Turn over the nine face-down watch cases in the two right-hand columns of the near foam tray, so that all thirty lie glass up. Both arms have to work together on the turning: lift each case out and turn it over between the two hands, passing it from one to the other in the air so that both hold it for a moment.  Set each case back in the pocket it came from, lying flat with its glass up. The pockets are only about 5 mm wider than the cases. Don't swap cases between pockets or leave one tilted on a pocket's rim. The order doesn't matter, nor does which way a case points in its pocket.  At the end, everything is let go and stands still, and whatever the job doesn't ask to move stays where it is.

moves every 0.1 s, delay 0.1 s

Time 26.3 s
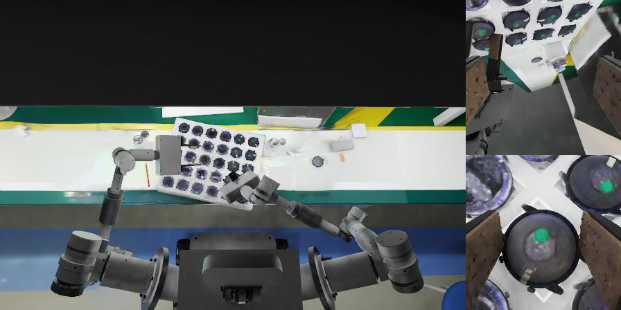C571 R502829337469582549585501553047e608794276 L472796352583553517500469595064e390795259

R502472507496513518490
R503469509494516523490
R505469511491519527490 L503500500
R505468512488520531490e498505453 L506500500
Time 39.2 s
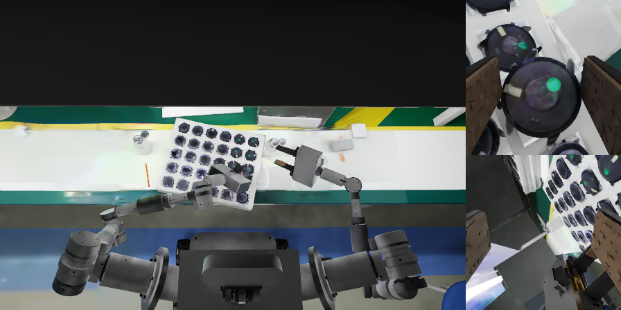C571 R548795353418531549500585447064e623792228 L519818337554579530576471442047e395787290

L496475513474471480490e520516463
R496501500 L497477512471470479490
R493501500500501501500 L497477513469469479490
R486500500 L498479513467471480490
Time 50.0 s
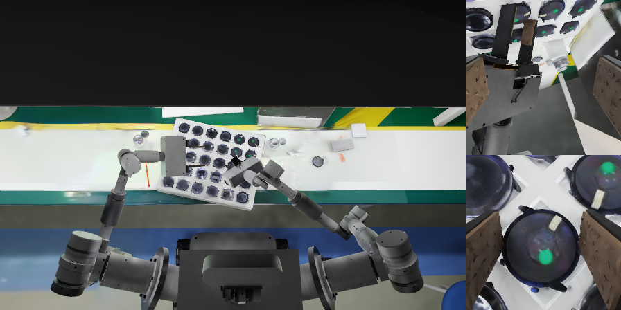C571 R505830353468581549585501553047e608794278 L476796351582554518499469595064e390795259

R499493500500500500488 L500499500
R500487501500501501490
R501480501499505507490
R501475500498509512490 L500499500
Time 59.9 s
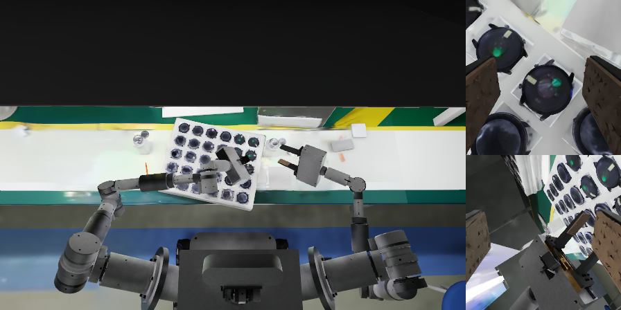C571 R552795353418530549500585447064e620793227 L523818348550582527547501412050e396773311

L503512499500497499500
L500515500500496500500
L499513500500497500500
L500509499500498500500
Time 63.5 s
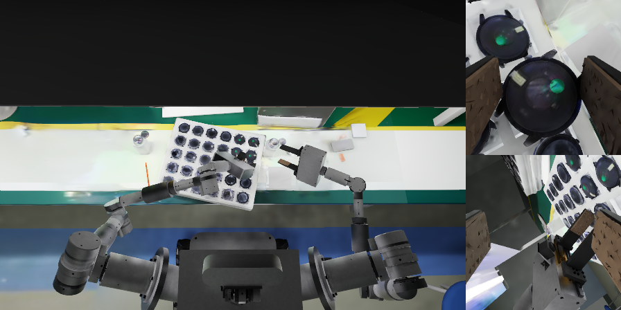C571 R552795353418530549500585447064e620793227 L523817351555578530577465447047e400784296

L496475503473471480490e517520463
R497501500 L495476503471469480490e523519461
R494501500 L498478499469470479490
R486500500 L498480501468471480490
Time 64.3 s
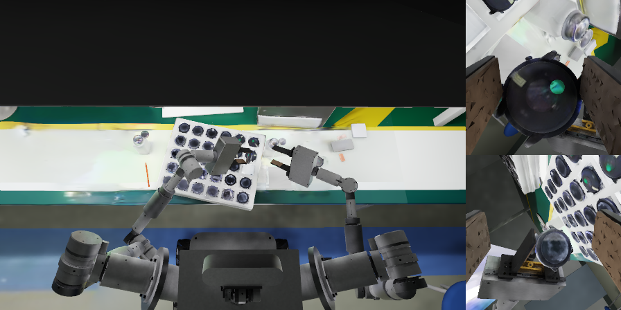C571 R543797353419531549500585447064e616793228 L520799352575563521537434566047e416794270

R471499500 L500493498474483487490e495501497
R474500500 L499497499479487490490
R477500500 L500499499482489492490
R484500500 L500500499488493495490e489501502
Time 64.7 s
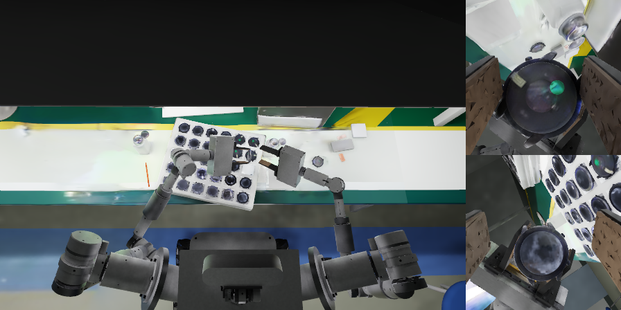C571 R531796353419531549500585447064e611794229 L520796352581556518507460591047e418795267

R490499500 L501500499493496497490e479501508
R496499500 L499501499497498499490
hold
hold
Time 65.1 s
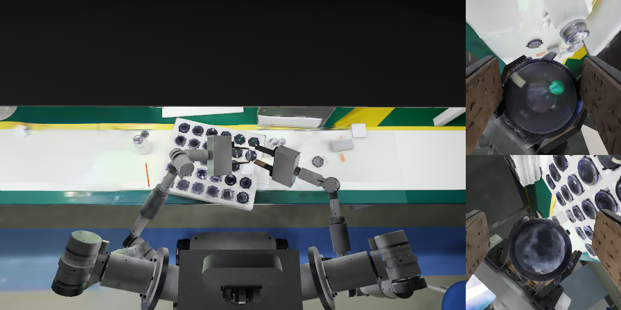C571 R528796353418531549500585447064e608794229 L520797352582554518500470595047e415795268

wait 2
R497500500
R494500500
R490500500
R488500500
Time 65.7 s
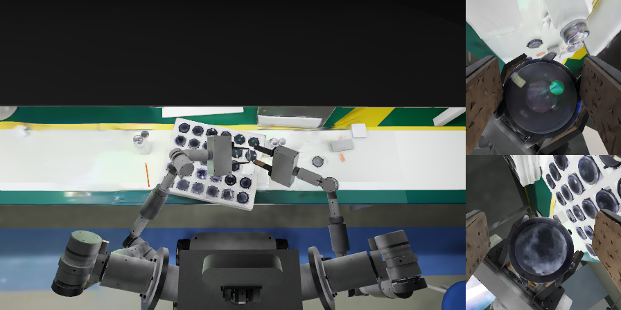C571 R526796353419531549500585447064e608794229 L520797352582554518500469595047e415795268

R490500500
R493500500
R496500500500500500471
R499500500500500500471
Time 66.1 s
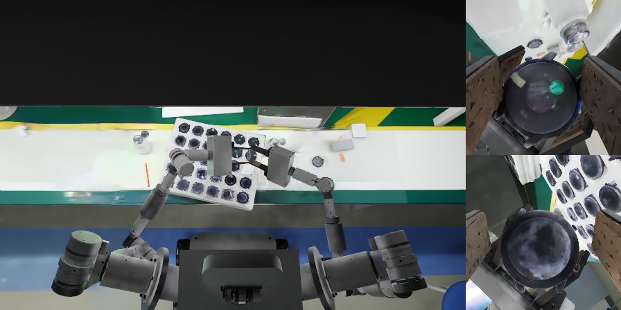C571 R522796353419531549500585447056e606795230 L520797352582554517500469595047e415795268

R500500500500500500488
R500500500500500500488
R500500500500500500488
hold
L500500500500500500518
L500500500500500500518
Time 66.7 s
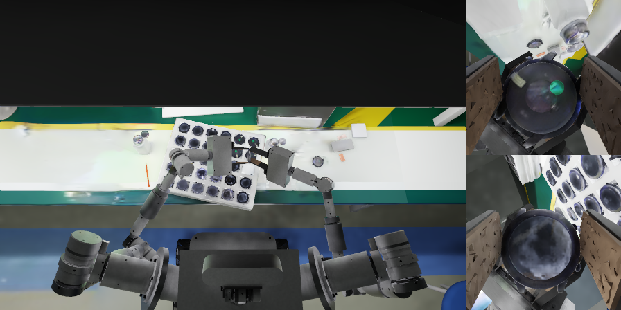C571 R522796353418531549500585447048e605795230 L520797352582554517500469595047e415795268

L499500500500500500506e485499508
L497500500e480499510
R500499500503501493490 L485501500
R501498499506502487490 L475500500
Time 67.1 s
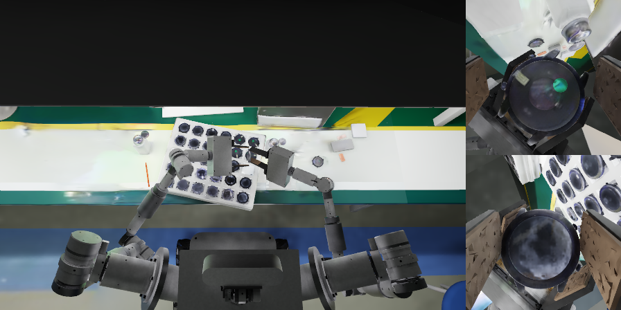C571 R522796353419531549500585447048e605795230 L520797351582554517500469595064e412795270

R502500499509503477490 L464501503
R503503498511503470490 L455501507
R504508498512501462490 L451501513
R503513497511499456490 L449501517
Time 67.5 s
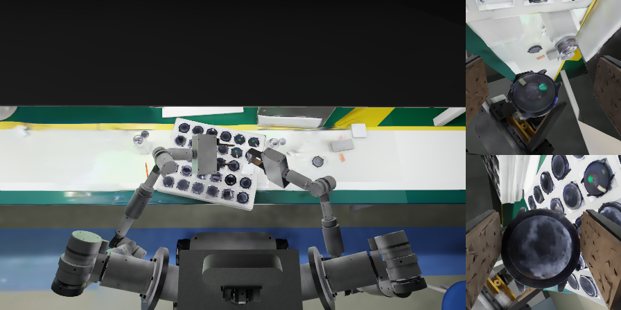C571 R523798352438553558533585459047e603795232 L503796353583554517501469595064e402795268

R502516497509497454490 L453500520
R501519497506495453490e472502543 L458499522
R500520499502494456490 L472499519
R498521499498493460490 L482499515e494497509
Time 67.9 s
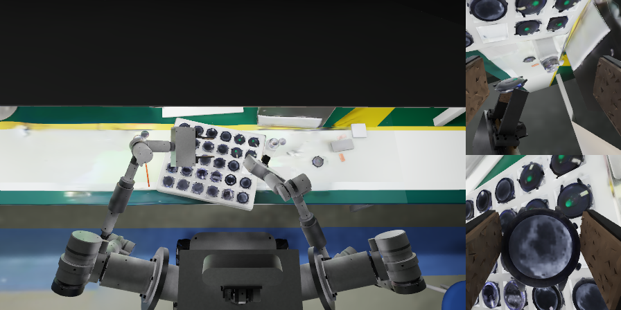C571 R525806351480576562583547470048e593796247 L483797362582554518500469595064e392794271

R498521500496494468490 L490499509e499499505
R497521500496495475490e488494540 L498499504
R498523500497496485490e502498527 L501499502
R498519502500496493490
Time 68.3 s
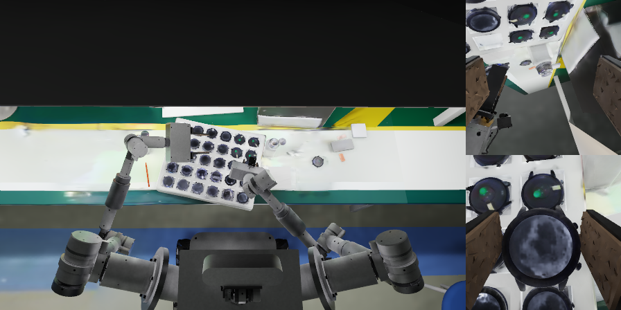C571 R523815349508582557597507476048e584794262 L480797365582554517500469595064e391793273

R500519500500496497490
R500516500500496500490
R501512501e512502505
R501508500500498500490e509501507
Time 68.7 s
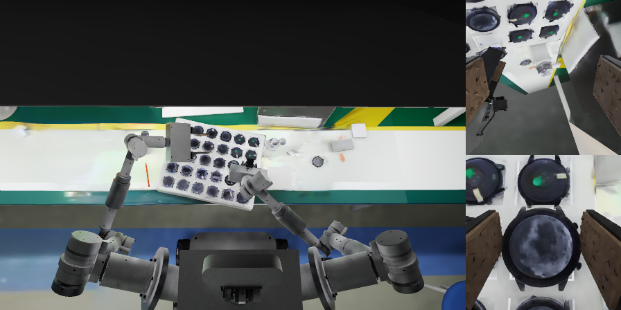C571 R523823350510581557598501481048e588795264 L480797365582554517500469595064e391793273

R500503500
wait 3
R500501501
R500503500
R500505500500499499490
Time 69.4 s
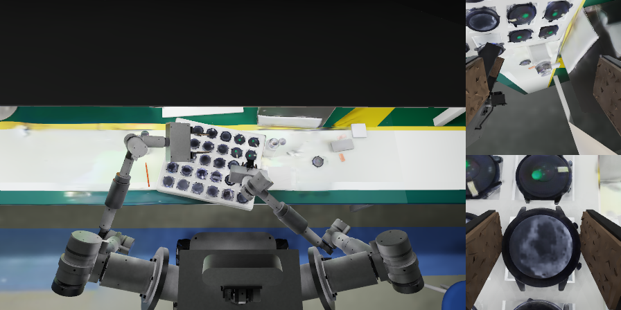C571 R523825350509581557599501483048e590795265 L480797365582554517500469595064e391793273

R499506501
R500506501500498500490
R500506500e508501504
R501506500e506500505
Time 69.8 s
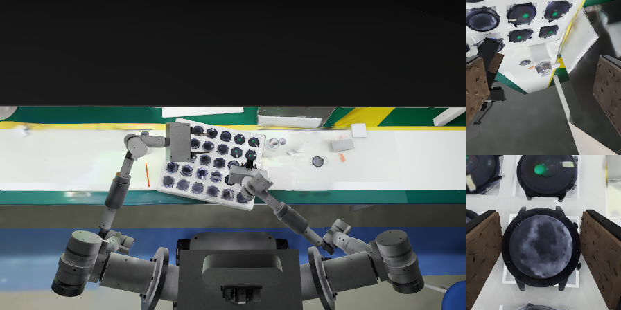C571 R523827350508581558599501485048e591795265 L480797365582554517500469595064e391793273

R501504500500499500490
R500502501500499500514
R500501501500500500510
hold
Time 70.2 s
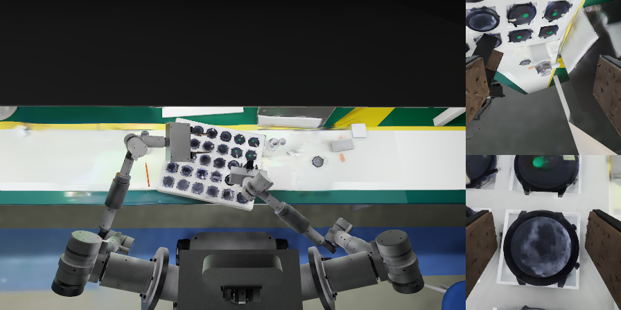C571 R523829350508581558599501486057e593796266 L480797365582554517500469595064e391793273

hold
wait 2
R499494501499499500500
R499487502
R492479511499491500500
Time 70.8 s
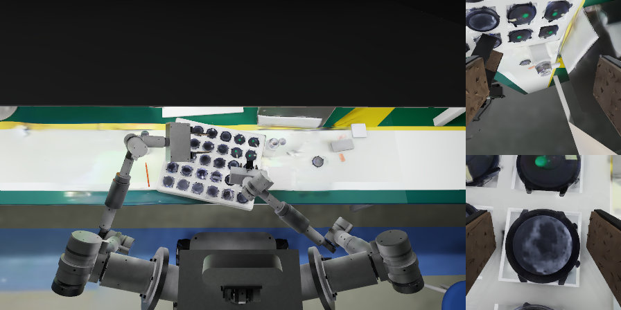C571 R523828350507582557599500487057e593795268 L480797365582554517500469595064e391793273

R486473519499483500500
R481479528499478501493
R477488533500474501493
R479495530501475500500
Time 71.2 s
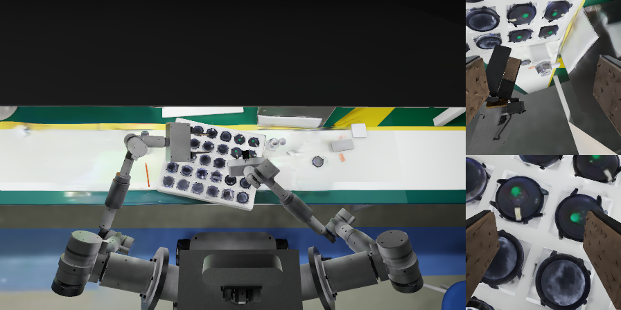C571 R517819357494583556599500511053e594793275 L480797365582554517500469595064e391793273

R482498526501478500500
R490503517501486501500
R495507507500493501500
R499512504500495500500
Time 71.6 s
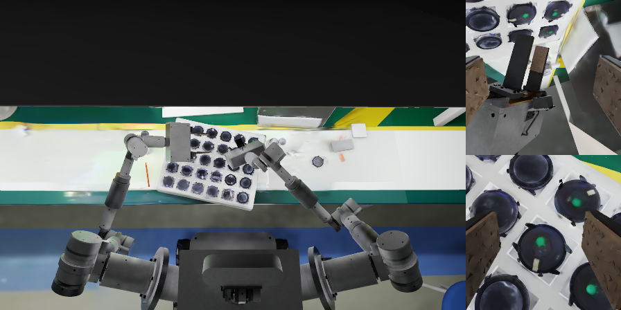C571 R509818369475581553591500542051e600791285 L480797365582554517500469595064e391793273

R500516501500496500500
R501513500500497500500
R500509500
R500504500e499502495
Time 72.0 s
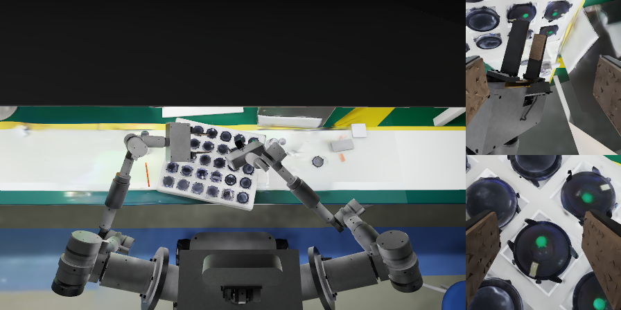C571 R509823370472581551588500547051e602791285 L480797365582554517500469595064e391793273

hold
hold
hold
hold
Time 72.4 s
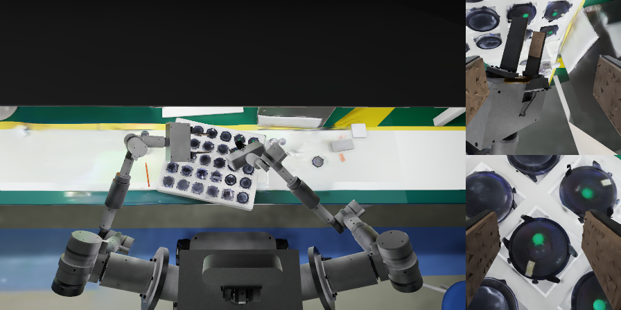C571 R509825370473582551588500547051e602791284 L480797365582554517500469595064e391793273

R500502500500499500500
R500504499
R500507499500498500500
R500509500500497500500
R500509500
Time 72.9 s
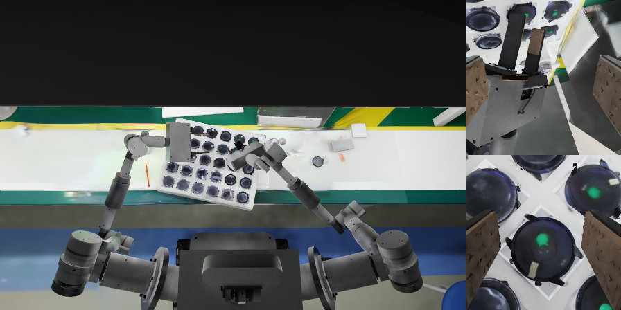C571 R509826369471581550587500549051e603792283 L480797365582554517500469595064e391793273

R500509500500498500500
R500507500
R501505500500498500500
R500503500
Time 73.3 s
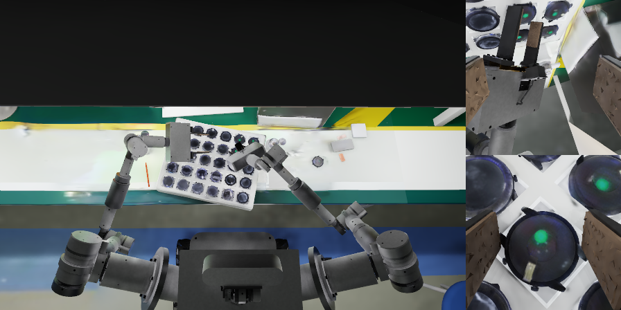C571 R508829369469581550585500552051e604792283 L480797365582554517500469595064e391793273

R500502500
hold
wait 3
R501493500
R500485500
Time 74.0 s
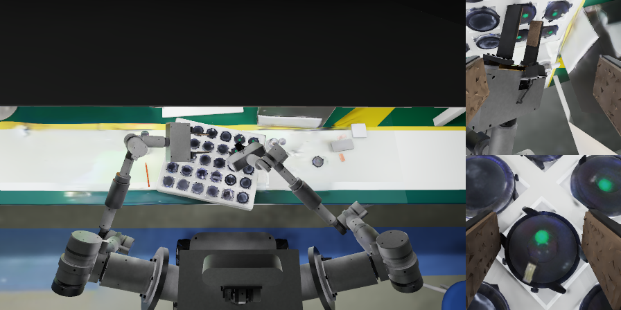C571 R508830369469581549585501553051e605792283 L480797365582554517500469595064e391793273

R500476500500502500500
R500469500500504500500
R499477500500505500500
R499486500500506500500
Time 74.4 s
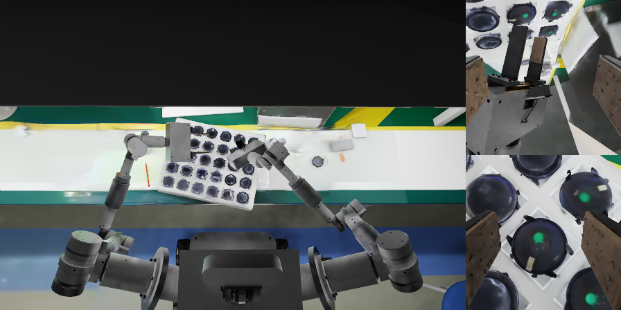C571 R509821369471582550587500549051e603791285 L480797365582554517500469595064e391793273

R500493501500505500500
R500498500500505500500
R500504500500502500500
R499508500
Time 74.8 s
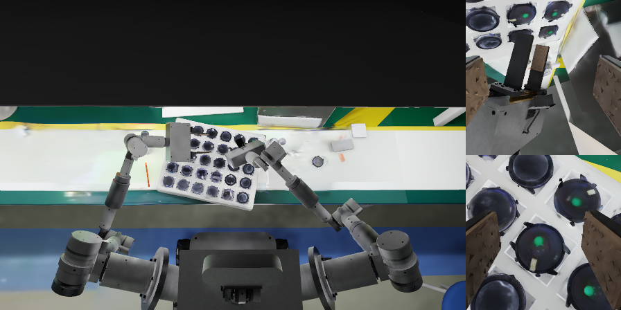C571 R510818369475582552590500543051e600791285 L480797365582554517500469595064e391793273

R500513500500497500500
R500516499500496500500
R501513499500497500500
R500509500
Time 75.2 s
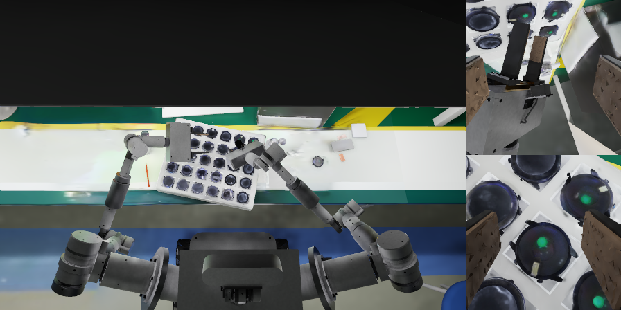C571 R509823369473581551589500546051e601791284 L480797365582554517500469595064e391793273

R500505500
hold
hold
hold
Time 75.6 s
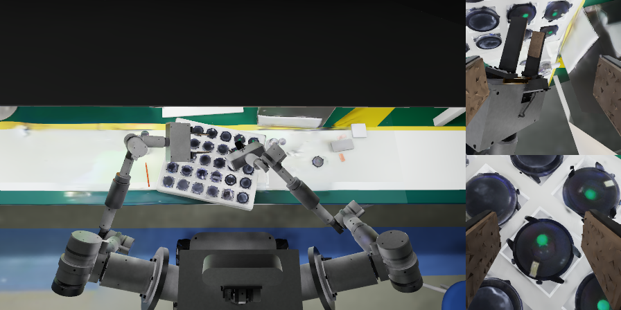C571 R509824369472581551588500547051e602792283 L480797365582554517500469595064e391793273

R501501500500499500500
R501503500
R501507501500498500500
R502510501
R502510500500497500500
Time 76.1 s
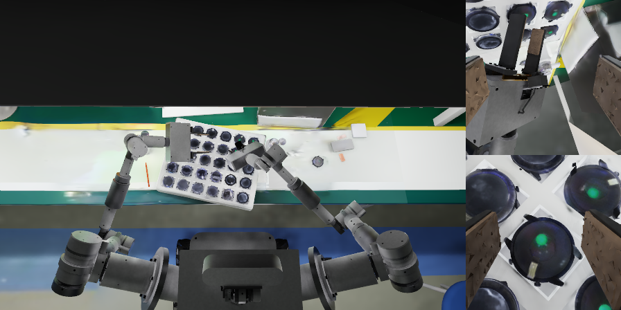C571 R509826369471581551587500549051e603792283 L480797365582554517500469595064e391793273

R500509499500497500500
R501507500500498500500
R500505500
R500504500
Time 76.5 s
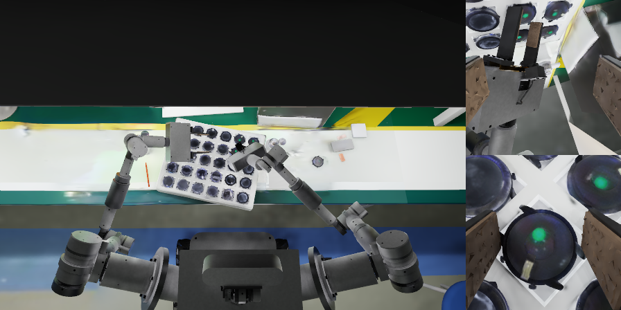C571 R509830369469581550586500552051e605792282 L480797365582554517500469595064e391793273

R500503500
hold
hold
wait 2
R501501499500499500484
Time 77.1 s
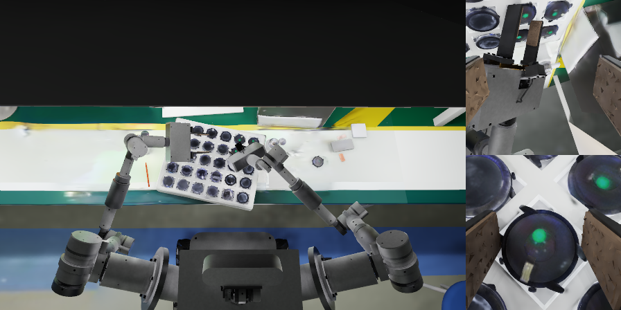C571 R509830370469581550585500552051e605792282 L480797365582554517500469595064e391793273

R501501500500499500484
R500500500500500500488
R499498500500500500488
R500493500500500500488
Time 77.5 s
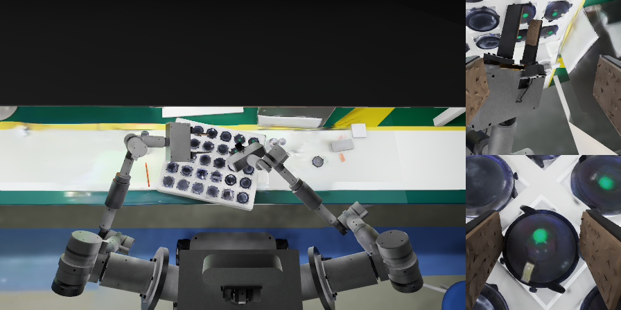C571 R509830369469581550585501552047e605792282 L480797365582554517500469595064e391793273

R500487500500501501490
R500480500498505507490
R501476500497508512490
R503471500496513518490 L500499500
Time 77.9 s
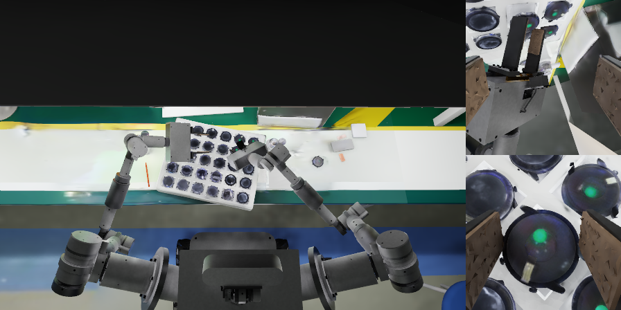C571 R510824370467580550588507548047e605792281 L480797365582554517500469595064e391793273

R504469499494516523490
R504468499491518528490 L503500500
R504468498489520531490 L506500500
R505470497486520534490 L513499500
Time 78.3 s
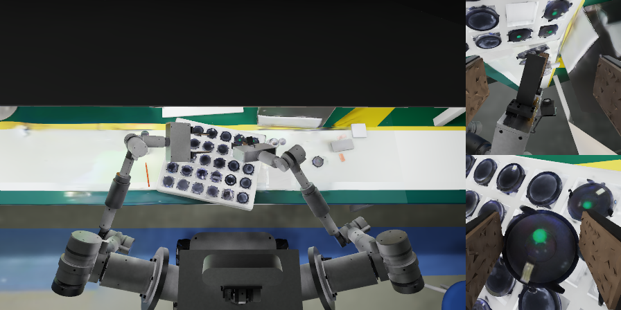C571 R511812370454572552589538526047e605795272 L480797365582554517500469595064e391793273

R505472497483519536490 L519499500
R504478496480517536490e475500458 L525499499
R503481496480515535490e474497462 L528500499
R502486496480512532490 L529500500
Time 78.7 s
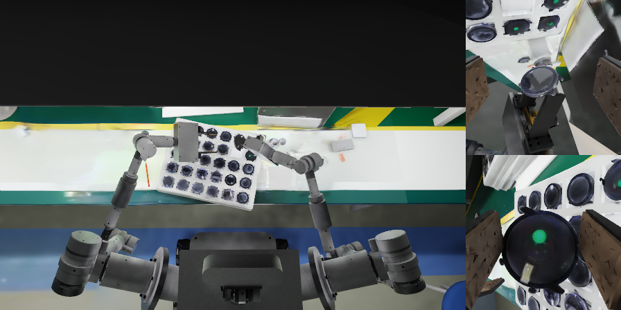C571 R512799368432552552552584484047e596796253 L489797365582554517500470595064e395793275

R501489497480510530490 L529499500
R501495498483507525490 L525499499
R500499498486505520490e504500492 L522499500
R501500499490503513490e512502498 L515499500e514500501
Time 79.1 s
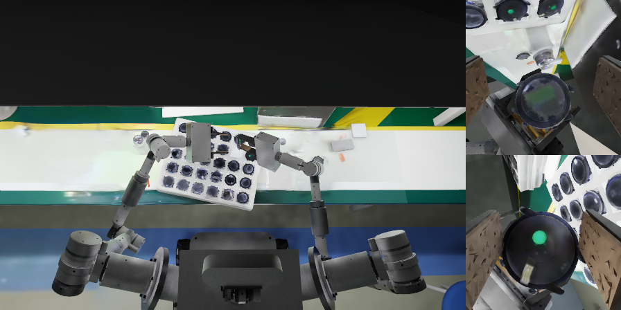C571 R512795367421535550511588455047e589795244 L501797365582554517500470595064e401793277

R502502499494501508490 L510499500e511501499
R501500500497501504490 L505499500
Re505501500
Re506501501
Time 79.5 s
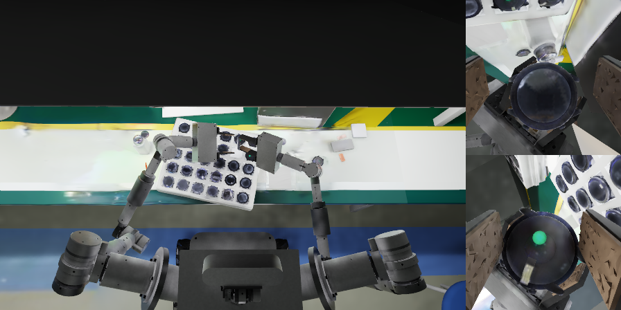C571 R512796367418531549500585447047e591795243 L505796364583554517500470595064e405793277

hold
hold
hold
L503500501
L505499502
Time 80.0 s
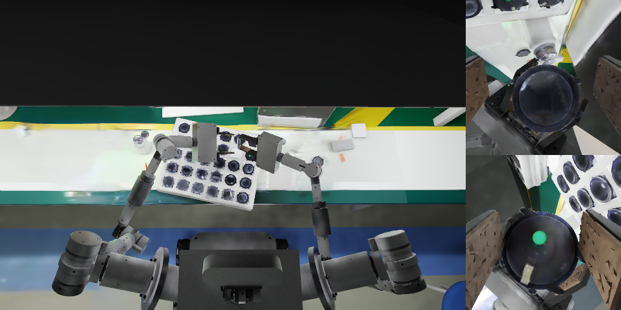C571 R513796367418531549500585447047e592795243 L505796364583554517500470595064e406793278

L509498501
L511498502
L509499501
L507500500
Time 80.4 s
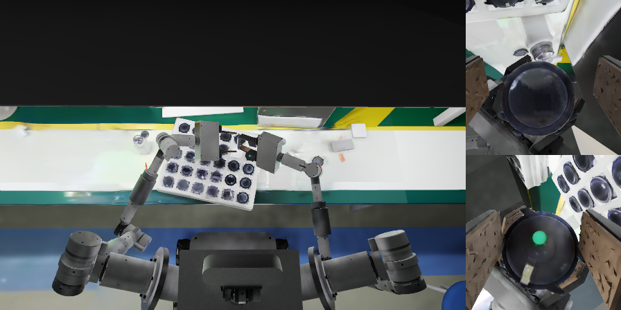C571 R513796367418531549500585447047e592795243 L508796366582554517500470595064e407793279

L504500500500500500471
L501499500500500500471
L500500500500500500488
L500500500500500500488
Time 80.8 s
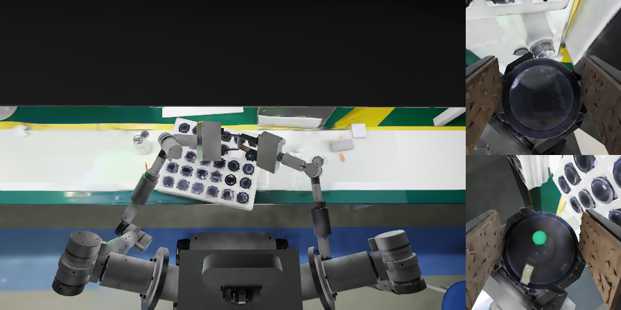C571 R513795367419530549499585447047e592795243 L510796366582554517500470595047e408793279

L500500500500500500488
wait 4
R500500500500500500517
R500500500500500500518
R500500500500500500507
hold
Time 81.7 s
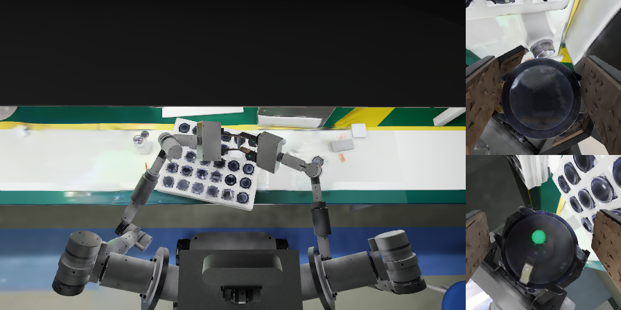C571 R513795367418530549499585447064e592795243 L510796366582554517500470595047e408793279

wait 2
R501500500
R503500500
R514500500 L500500501504503501490
R524500500e521503500 L500499501508505503490
R536501500e527503498 L499500502513508506490
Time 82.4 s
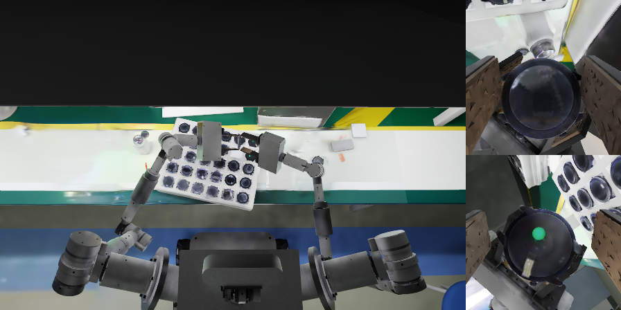C571 R516795367418530549500585447064e595796243 L510796366582554517503466594047e407792280

R545501498 L499502503518511507490
R550501497 L499503504522514509490
R553501496 L499505504525517512490
R550501495 L500507504529521514490
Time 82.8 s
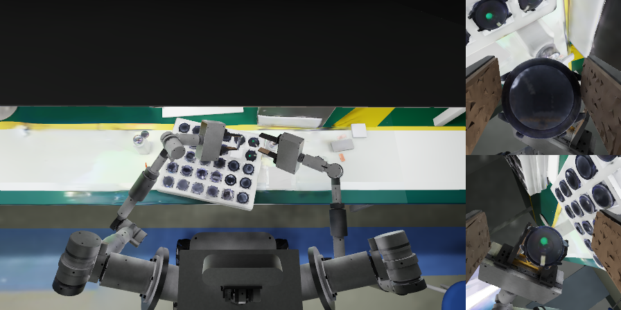C571 R535795366418530549500585447064e606796241 L510797367579559518526442577047e402790285

R546501495 L500508504531524515490
R536501496 L500510503532526516490
R527501497 L500511503532528517490e488488518
R515500498 L501513503532529518490e491487520
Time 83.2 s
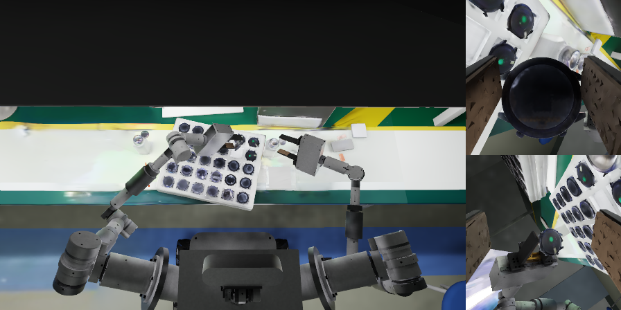C571 R552795364418530549499585447064e614796239 L510800368573566520558426534047e396786292

R505500499 L502514502532530518490
L502515500530531518490
L502515501528530518490
L502516499524529517490
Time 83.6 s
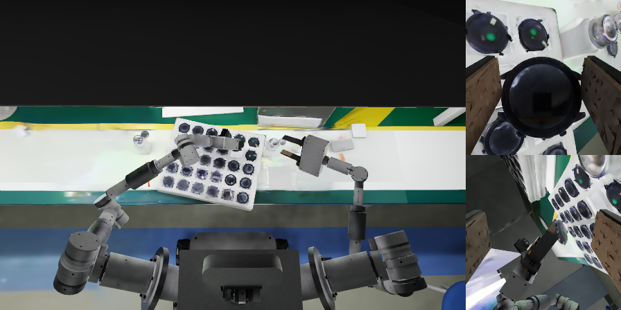C571 R555795363418530549500585447064e615795238 L511807368562575524576449460047e391779302

L502516498522527516490
L502515499519524514490e501490512
L501514499516521512490e502492509
L501513498512516509490
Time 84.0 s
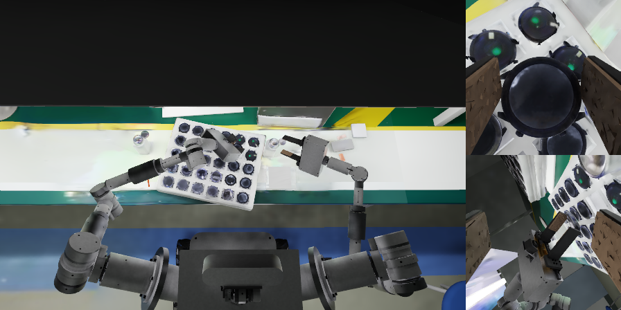C571 R555795363418530549500585447064e615795238 L512814367554580526560485421047e390772310

L500512500509512507490
L500513500505506504490
L500515500
L500515500500498501490
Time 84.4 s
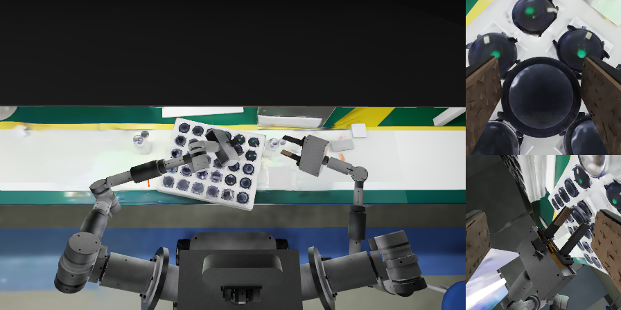C571 R555795363418530549500585447064e615795238 L512819368551581528548499412047e390771312

L499515500500497501490
L500511500
L500507500500498500490
L500503500
